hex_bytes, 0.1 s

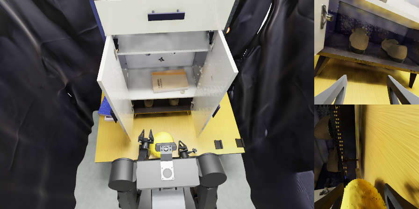R 158 1388 398, -24 23 94, 6 97 -22, 56. L -96 1253 459, 9 -6 99, 95 -30 -11, 55. Camera 1449, -2 88 48, 100 2 0

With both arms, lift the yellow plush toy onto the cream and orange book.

80080080080080080070779278B7948407D668270A
